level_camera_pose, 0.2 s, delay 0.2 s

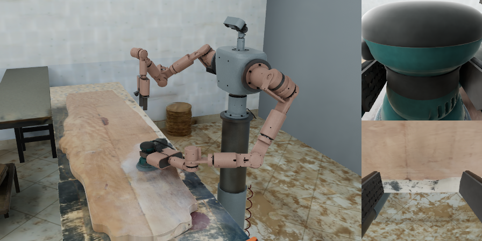R -235 684 2137, -4 100 -2, -35 0 94, 82. L -169 770 1648, -68 10 73, 73 0 68, 65. Camera 886, 0 34 94, 100 0 0
R441671784496600498465500594082 L458693662432510573573500568065

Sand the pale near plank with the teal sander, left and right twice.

L456693669433510573574501568024
